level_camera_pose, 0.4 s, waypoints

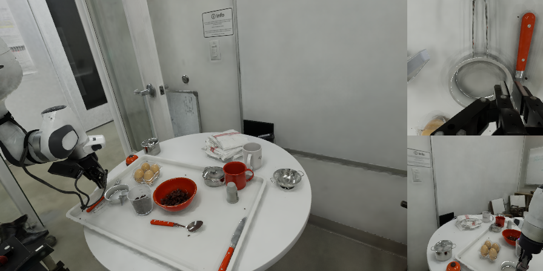R -469 501 705, 5 99 14, -92 -1 38, 10. Camera 585, -6 43 90, 99 13 0
R383625426505599514408499538010

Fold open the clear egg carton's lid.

R399618430513594532408500538000
